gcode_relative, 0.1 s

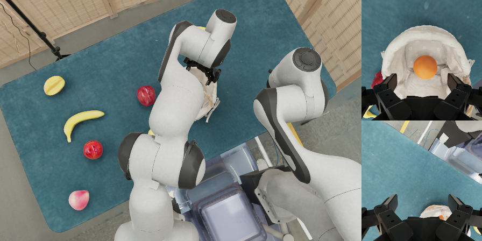R 330 -252 303, 1 0 -100, -63 78 -1, 85. L 508 -63 170, -19 28 -94, -80 -60 -2, 85. Camera 150 127 1332, 18 -6 -98, -31 -95 0

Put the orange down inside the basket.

T1 G91 G1 X0.0 Y0.0 Z0.0 A0.0 B0.0 C0.0 S85.0
T2 G91 G1 X0.6 Y-1.1 Z15.2 A0.0 B0.0 C0.0 S85.0
